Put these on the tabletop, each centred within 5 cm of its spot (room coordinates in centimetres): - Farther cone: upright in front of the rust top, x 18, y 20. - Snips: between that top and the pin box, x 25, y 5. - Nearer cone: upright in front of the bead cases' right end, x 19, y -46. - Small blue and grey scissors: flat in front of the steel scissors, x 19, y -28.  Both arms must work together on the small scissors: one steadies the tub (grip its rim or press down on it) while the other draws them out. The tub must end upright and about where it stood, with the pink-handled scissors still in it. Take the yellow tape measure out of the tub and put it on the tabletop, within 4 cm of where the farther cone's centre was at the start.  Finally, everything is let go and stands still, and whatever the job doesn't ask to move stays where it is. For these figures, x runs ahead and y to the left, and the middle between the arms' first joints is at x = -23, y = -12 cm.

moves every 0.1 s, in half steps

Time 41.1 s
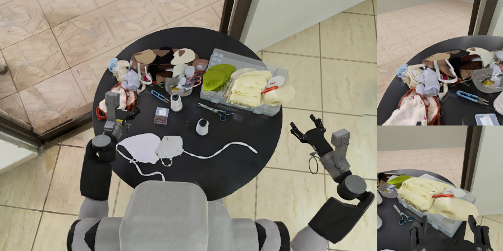C572 R602724326465527590593501536070e585738204 L440758352510558581599502487071e417748227

L522498501492504500500
L544496502482508503500
L567486508480512503500
L569484510478514505500
L556492507478512507500e422448606
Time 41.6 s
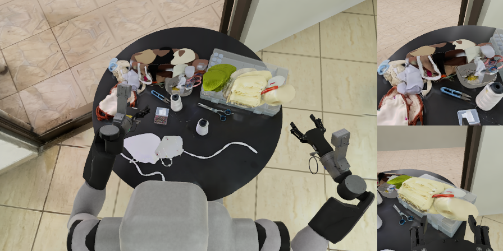C572 R602724326465527590593501536070e585738204 L451757352515568572598499481071e411746239

L560490507480512509500e454454605
L567488508485512511500e487464599
L569484512488512509500
L571486510492510504500
L575484510494508502500e526480567
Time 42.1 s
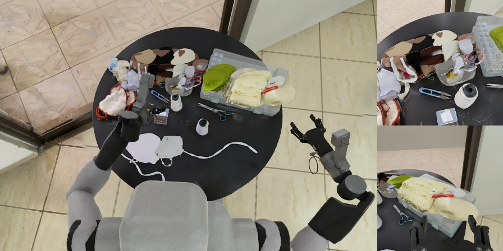C572 R602724326465527590593501536070e585738204 L470756352518579559596500471071e411739261

L577488508494508500500e496454576
L561496515496506502500
L543506518498504504500
L541510514496504502500e510476538
L535508510e498468538
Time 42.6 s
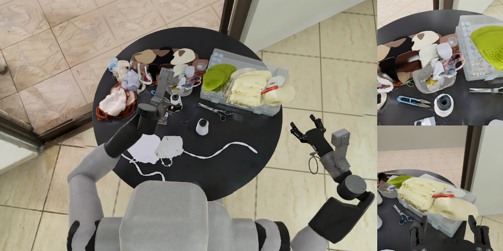C572 R602724326465527590593501536070e585738204 L484756355520581555594499467071e413732274

L521504513
L511510511
L508514508e485476517
L504514508e477466521
L497510512
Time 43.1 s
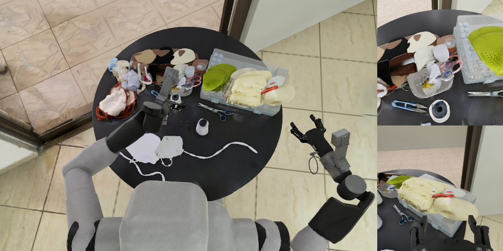C572 R602724326465527590593501536070e585738204 L487759357520581555594500466071e411727279

L499512510
L500514508e487476515
L502510504e483470517
L494502506
L496500504
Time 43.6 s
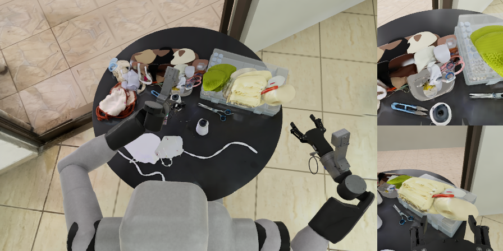C572 R602724326465527590593501536070e585738204 L487760359519581555594500466071e409723281

hold
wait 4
L502514508
L507526514
L507530512
L508526508e502492508
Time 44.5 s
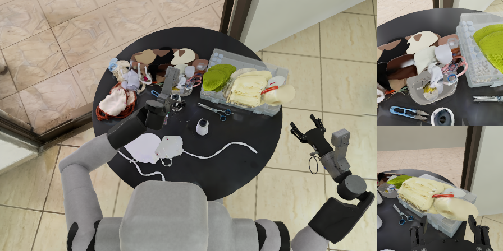C572 R602724326465527590593501536070e585738204 L488765361519581555594500467071e409723281

L506522506e500490508
L502514508
L500512508
L504512508
L504512508
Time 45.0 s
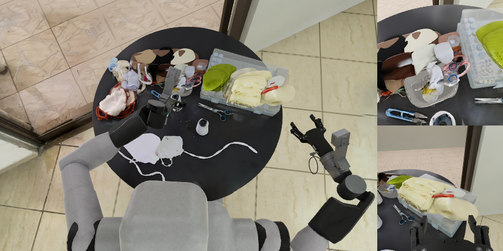C572 R602724326465527590593501536070e585738204 L488769363519581555594500467071e410722283

L504512506
L504506502500502500460
L504502500500502500460
L502500500500500500470
L502500500500500500486
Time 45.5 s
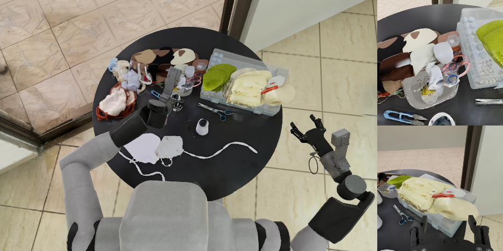C572 R602724326465527590593501536070e585738204 L489770364520581555594500466044e410722283

L502500500500500500486
L502500500500500500486
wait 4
R472508501492502498500 L500478500
R442518501484504495500 L500456500
R450512499488500497500 L502458504
R450512499488500497500 L496466502
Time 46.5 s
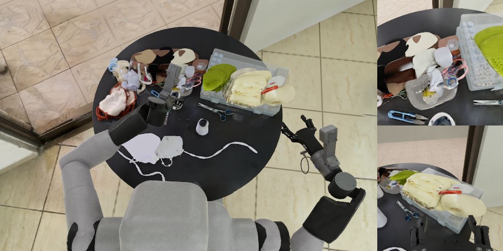C572 R594727326467535588594502534070e584738203 L488764363519582554594500466044e410721284

R440520501484504495500 L490468495
R422520502482502493500 L484462497502498500490
R448512501488500497500 L490474501e484474509
R457516516486500497500 L470488492500496500490e468476496
R458530532480504493500 L441496481500492502490
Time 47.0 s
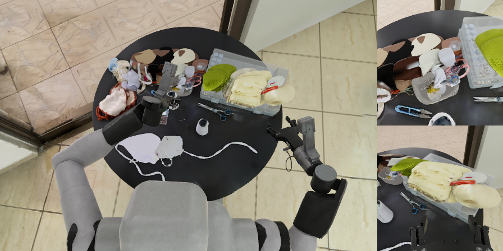C572 R583733327472548583595504530070e584739204 L485759362519582554595500468044e406717284

R448526535479502491500 L433500480502490502490
R444520537482502493500 L437504475500492500490
R440516543484502495500e561476559 L434502473500490500490
R436512545486500495500e597438555 L430502474500490500490
R461518526486500493500e586438537 L455502482e461478476
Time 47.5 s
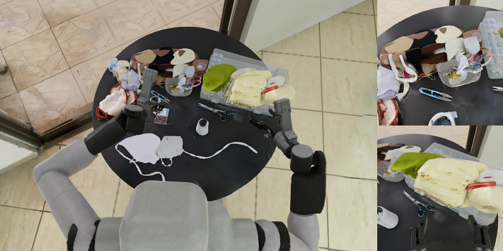C572 R569738337477562575596505526070e596735218 L467760356513582556597500476044e393715274

R453522521483502491500e573442552 L455502482500494500490e463476474
R443518519483502491500 L443500479502492500490
R431512522486500493500 L430502474500490500490
R455502516492498494500e523474561 L453502480500494500490
R454498508494500496500e511486555 L455500482500494500490
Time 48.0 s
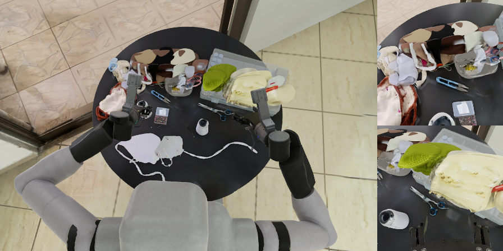C572 R556743341481573566597503524070e606727234 L455760351510581557598500482044e384710266

R444504501490504495500 L445502477500492500490
R424504500488502497500 L430504474500490500490
R446496505494500498500e513470559 L455502480500494500490
R452496495494500496500e519458555 L453502482500494502490
R449504481490502493500 L445500477500492500490
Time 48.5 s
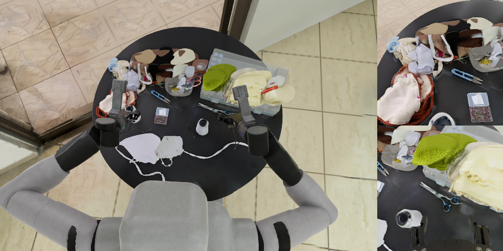C572 R542745339486580558598503520070e607721250 L441761346506581558599500489044e377704256

R433504478488500495500 L429502474500490502490
R453498488494498496500e523424563 L453502482500494502490
R471496484496500492500e525402559 L455504482500494500490
R458504466488504495500 L447504477500492498490
R452502461487502491500 L430506474500490502490
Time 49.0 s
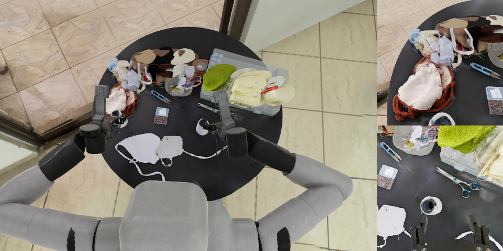C572 R528749330489587547598503517070e609703267 L428762341503581558600500496044e372695246

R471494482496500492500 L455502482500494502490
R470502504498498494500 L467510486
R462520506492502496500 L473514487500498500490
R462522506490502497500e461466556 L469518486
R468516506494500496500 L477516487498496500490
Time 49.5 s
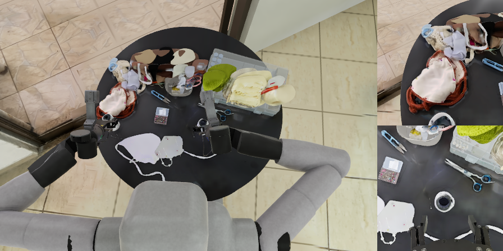C572 R519753329493591541599501516070e603691280 L420764338500581558600500499044e370689241

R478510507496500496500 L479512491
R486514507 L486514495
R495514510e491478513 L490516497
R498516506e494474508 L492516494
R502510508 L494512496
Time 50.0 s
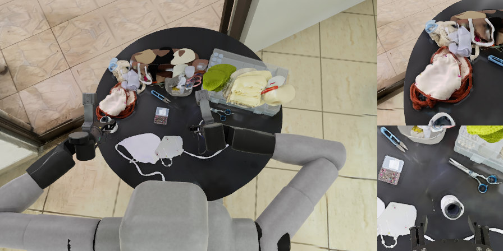C572 R517756330493592539599500516070e600688284 L417767337500582558600500500044e369688239

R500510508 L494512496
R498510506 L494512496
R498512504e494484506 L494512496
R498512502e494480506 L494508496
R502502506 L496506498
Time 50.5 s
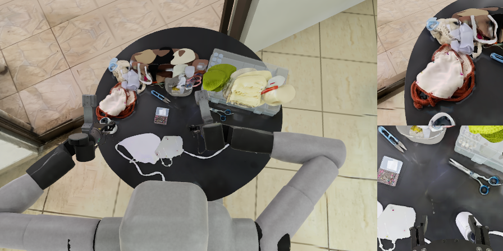C572 R517759331494592539599500516070e599685285 L416770336500582558600500500044e369688239

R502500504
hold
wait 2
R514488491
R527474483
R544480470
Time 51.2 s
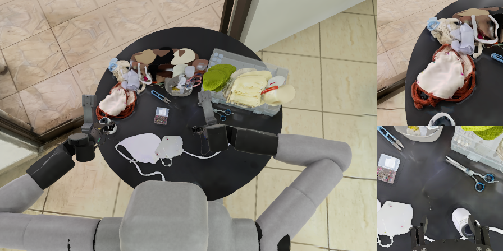C572 R520756329494592539599500516070e602684282 L416770337500582558600500500044e369688239

R554490463
R548500463
R539516478
R534530492e522496469
R522526493e511492483
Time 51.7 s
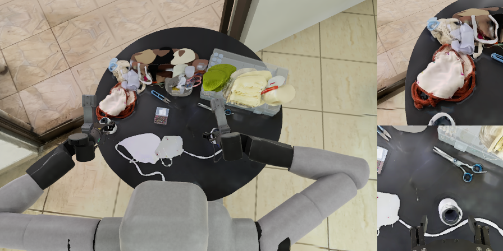C572 R530759323493592539599500516070e610683272 L416770337500582558600500500044e369688239

R510524497
R502526502
R502532498
R500528496
R500524498
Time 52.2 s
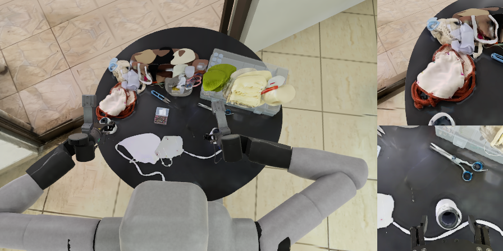C572 R531765324494591540599500516070e610684272 L416770337500582558600500500044e369688239

R500518502
R500516504
R498514504
R498514502
R498514502
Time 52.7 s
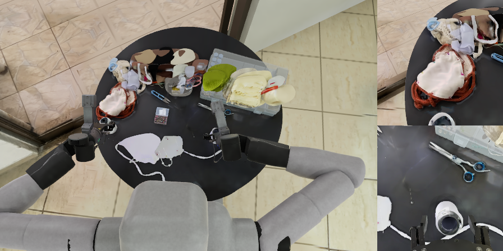C572 R531768325494592540599500516070e609685273 L416770337500582558600500500044e369688239

R498512500
R500506498500500500460 L500500498500500500524
R500504498500500500460 L500500498500500500524
R500502498498500500470e498492504 L500498500502500500517
R500502498498500500485e498492504 L500496504
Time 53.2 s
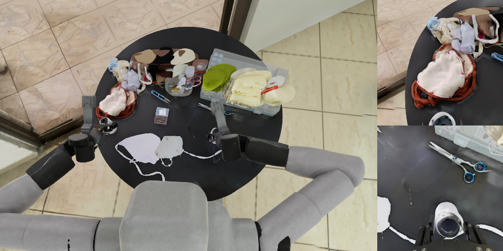C572 R531769325494592540599500516044e609685273 L416770336500581558600500500065e369688239

R500502498500500500485
R500502498500500500485
hold
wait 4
R504476500 L501470484
R510450501 L500442470
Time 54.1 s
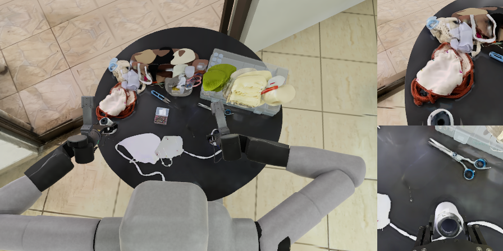C572 R532767324494593538599500516044e610684272 L416767334500582558600499500065e369686238

R535448518504506500490 L503432480500508504500
R560462527506510502490 L509438489500516508500
R559476523502510500490 L514448495500516506500
R561484523502512500490 L517470509500518506500
R568492528504512500490 L521486521500524506500
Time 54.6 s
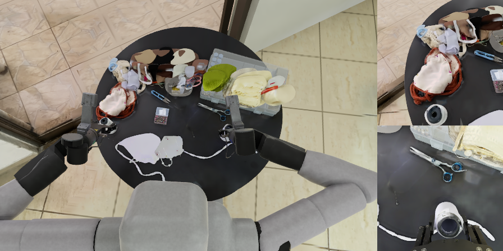C572 R543762327496592538599500510044e615681264 L419756331503582557599504488065e369680234

R571496526504514500490 L523494525498524506500
R571498522502514500490 L519494527498522506500
R573500524502512500490 L524494529498524506500
R571498524504512500490 L521494527498524506500
R571500522502514500490 L524494529498524506500
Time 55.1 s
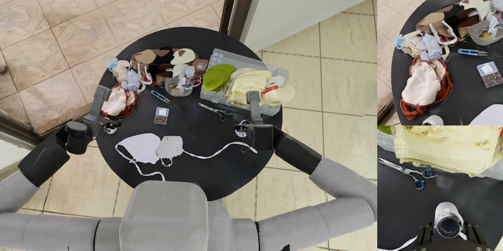C572 R562763332500592539600500499044e619681253 L425756337511585552592510463065e369687240

R573502522502514500490 L524496529498526506500
R567500522502512498490e506510472 L523496527500522504500
R561508519502510498490 L526496531498526506500
R561520519502510500490 L532498534497534510500
R549530511500506500490 L536498538497534510500
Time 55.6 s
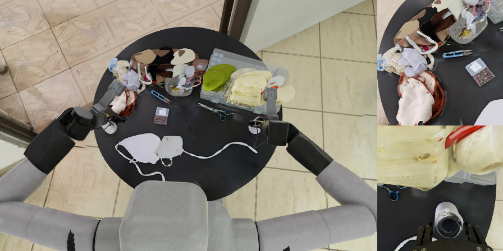C572 R576766337504592540600500491044e621683247 L432756344518587546577516439065e372694250

R534534508 L536500538496534508500
R516522503 L536502538498536508468
R508506502 L534502540499536510468
R504502500 L534504540497536510479
R504502500 L534504542497536510495
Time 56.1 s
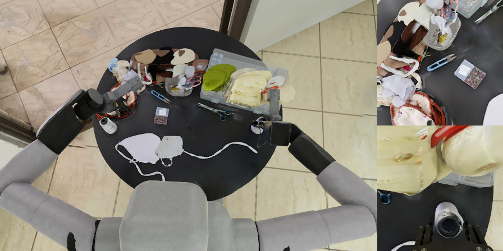C572 R579769338504592540600500490044e621683247 L442758352525590535551519416035e378694264

R504502500 L532508540499536510500
R504502500 L534510540499536510500
R504502500 L532512540497534512500
R504502500 L534512542497536512500
R504502500 L534514542497536510500
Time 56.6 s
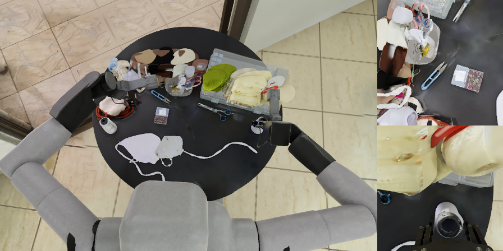C572 R579769338504592540600500490044e621683247 L450761362526594524517520403034e387690280

R504502500 L532514542499534510500
R504502500 L532514540499534512500
R504502500 L534516540497536512500
R504502500 L534516540497536510500
R504502500 L532516540497536510500
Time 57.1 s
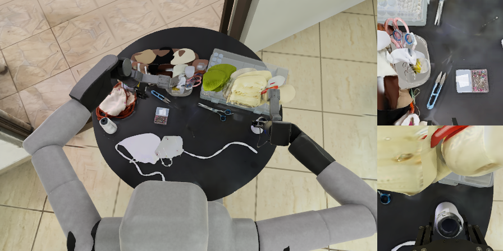C572 R579769338504592540600500490044e621683247 L459766371523597512482517403034e403688293

R504502500 L528520537497536512500
R504502500 L526522533499532510500e578488540
R504502500 L515514521500518506500e551484523
R504502500 L503514516500514508500
R504502500 L503518510500516506500
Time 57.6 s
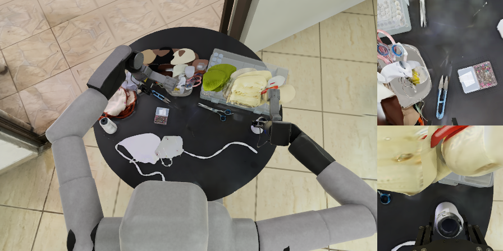C572 R579769338504592540600500490044e621683247 L464771376519598506459513410034e417687300

R504502500 L506520506498516506500
R504502500 L504520504498512504500
R504502500 L504514504500508502500
R504502500 L502512502500506502500e520492507
R504502500 L502512502498506502500e522490507
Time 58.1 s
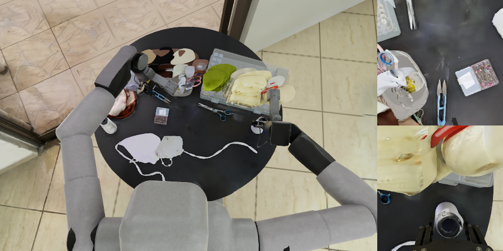C572 R579769338504592540600500490044e621683247 L465775376517599502450511414034e423688302

R504502500 L496508506500508506500
R504502500 L498508506500508504500
R504502500 L500506502
R504502500 L500504500
R504502500
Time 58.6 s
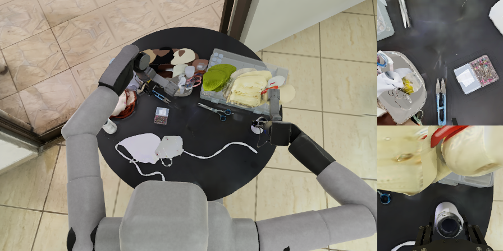C572 R579769338504592540600500490044e621683247 L465777376515599502446509416034e427688303

R504502500
R504502500
R504502500
R504502500
R504502500
R504502500
R504502500 L500520502
R504502500 L500534502
R504502500 L500530498
R504502500 L502524498
R504502500 L502522500
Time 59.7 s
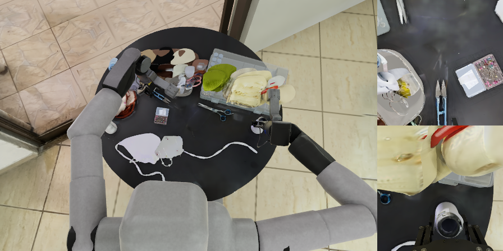C572 R579769338504592540600500490044e621683247 L465782377515599502446510416034e429691303

R504502500 L502522498
R504502500 L500518500
R504502500 L502514500
R504502500 L502514500
R504502500 L502512500
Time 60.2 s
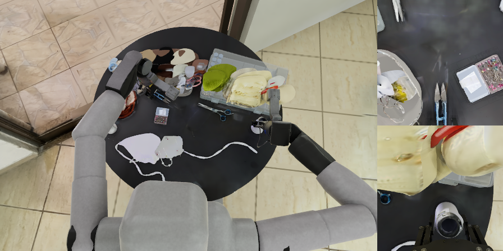C572 R579769338504592540600500490044e621683247 L465786376515599502446509416034e431694303

R504502500 L502512500e512498501
R504502500 L502512502e512498501
R504502500500500500523 L494504504502502504466
R504502500500500500523 L496502502502500502466
R504500500500502498517 L500500498500500500479
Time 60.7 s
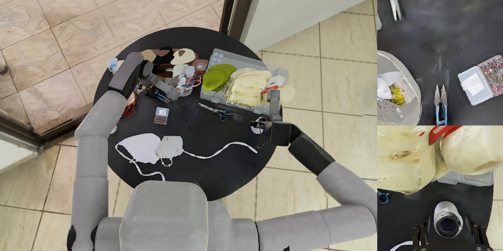C572 R579770337504592539600500490061e621683247 L466789377514599502446510416017e433694303

R502496504 L498498500500500500485
R498496504 L498498500500500500485
R498498502 L498498500500500500485
hold
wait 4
R498474492 L498470496
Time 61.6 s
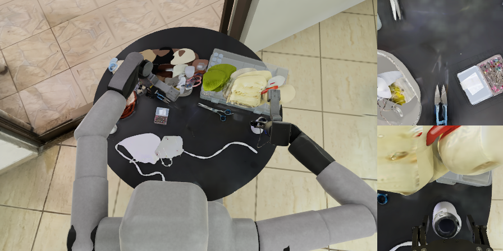C572 R580769337505592539599499489065e621683246 L465788376514599502446509416017e432693303

R497450484 L496440494500496500490
R491434484 L494444492502484498490
R487430483 L493468486502476498490
R485438485 L493484482500478498490
R464458496 L495490484500478498490
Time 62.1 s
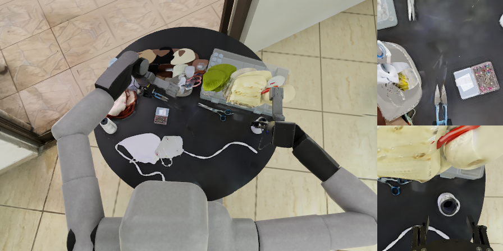C572 R577755332505592539599499489065e622682243 L463779373514599504461509408017e420685301

R440476501 L493494484500476500490
R432484502 L493496482500478500490
R432486504 L495496484500476498490
R428488504 L493498482500472498490e476484491
R440490503 L493500486500478500490e482486493
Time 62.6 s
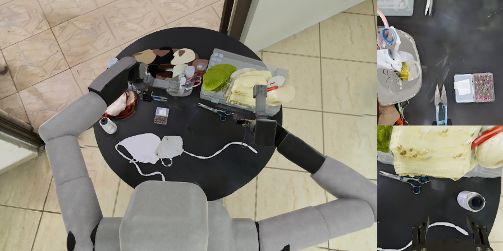C572 R561751333505592539599499489065e619681253 L461779369513599507484509402017e413682299

R452492503e488508535 L487500483500474502490
R458492504e488508533 L489502479502466500490
R470500500 L491500476500464498490
R488502497 L491500474500464498490
R500502498 L491502474500464500490
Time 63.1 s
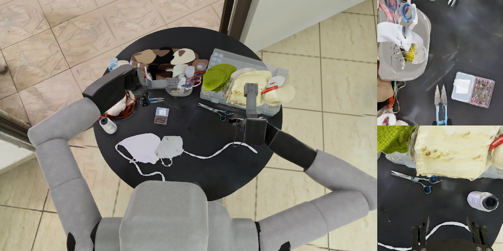C572 R554750333505592540599499489065e617682259 L457779364509599511516510402017e406683296

L491506472500464498490
L491504474500464498490
L489504473498464498490
L493504474500464498490
Re500486498 L491504474500464500490
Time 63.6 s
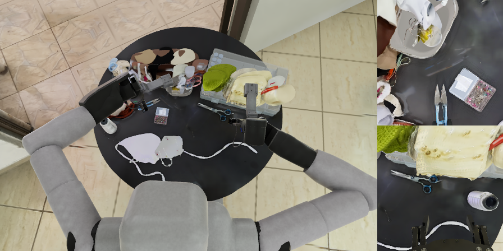C572 R554750333505592539599499490065e617682259 L453779358504599514548510413017e400688291

Re500486498 L492506470498464498490
R500496502 L493506472500464498490
L487508477500464500490
L479508479502462502490
L481516481502466502490
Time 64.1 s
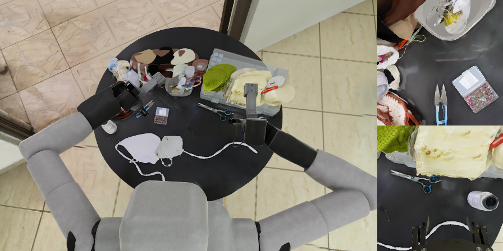C572 R554750333505592540599499489065e617681260 L450781351500599515575510435017e397691288

L489524481498474500490e496498498
L495520486498484500490e502480506
L492512498502494504490
Re500486498 L500514502
Re500486498 L504516500
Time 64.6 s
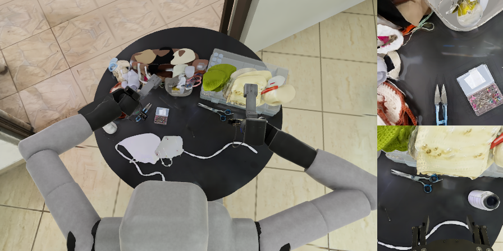C572 R554750333505592539599500489065e617679260 L449785349498599515581510443017e396690288

R502498502 L502516498e511478511
L502516500e511472513
L494510504
L498510504
L500508502
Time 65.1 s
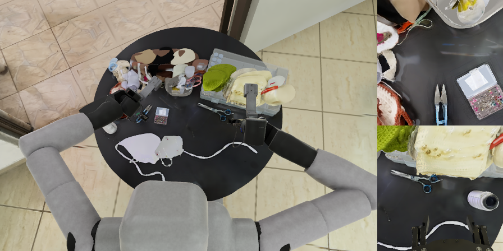C572 R554750333505592539599499489065e617679260 L449788349498599515581510443017e398687290

L502506500e508486508
L502504500e506484508
L498498504
hold
hold
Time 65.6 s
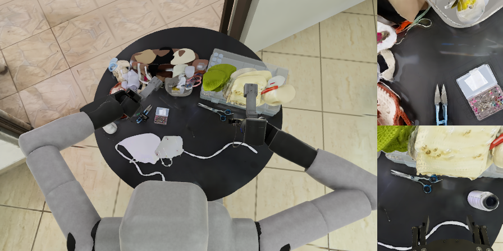C572 R554750333505592539599499489065e617679260 L449788349498599515581510443017e399686291

hold
hold
L500500502500500500518
L500500500500500500518
L500500500500500500514
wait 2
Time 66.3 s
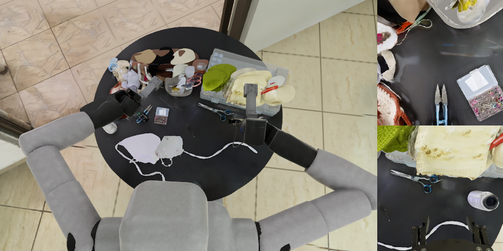C572 R554750333505592539599499489065e617679260 L449788349498599515581510443032e398685291

hold
hold
R486500507502498500470 L500472500502506494500
R471502514502496498470 L500444500505512490500
R453504519502496496480 L507432510511518485488
R445508523502496494495 L517436513513524481488
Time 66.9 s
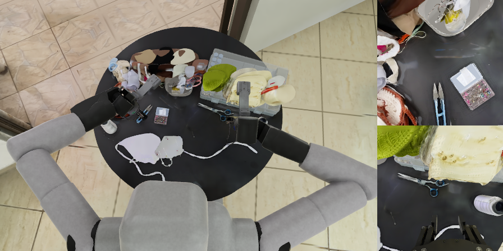C572 R549750336505591542600498491036e614678266 L450781349506598518576507436029e394682287

R435508523502494494500 L525454517513526481492e479466479
R433508526504494492500 L527468521513526481500e487472487
R431508528504494492500 L527482519511528481500
R431508528502494494500 L527488521511526481500
R433508528502494494500 L527492523513524481500
